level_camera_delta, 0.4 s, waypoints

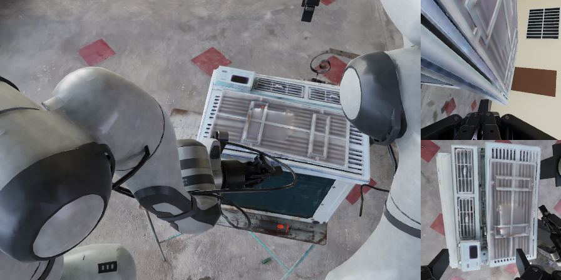R 226 529 708, -8 97 -25, -20 -26 -94, 88. L 169 784 424, 91 32 27, 29 -95 14, 0. Camera 1152, 0 83 55, 100 0 0

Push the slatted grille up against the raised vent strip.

L504503523500500500499
